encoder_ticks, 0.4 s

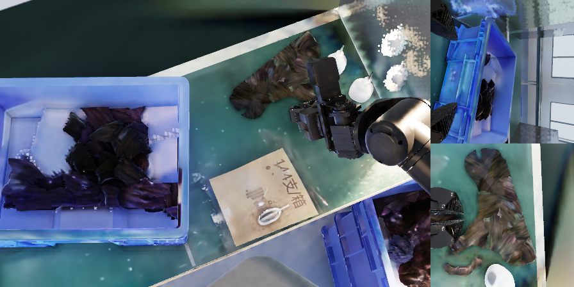R joints -9 -48 17 -102 -76 49 -34, 486 -340 14, 56 -2 -83, -4 -100 -1, 8. L joints 74 6 7 -148 9 -4 -5, 259 232 190, 95 -12 -29, -12 -99 3, 92. Camera 134 2 1101, 30 -12 -95, -38 -93 0
1945,1501,2243,885,1184,2600,1657,8,2892,2116,2126,367,2154,2007,1993,92

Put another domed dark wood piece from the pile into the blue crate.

2042,1470,2200,816,1182,2574,1661,7,2892,2116,2126,367,2154,2007,1993,92
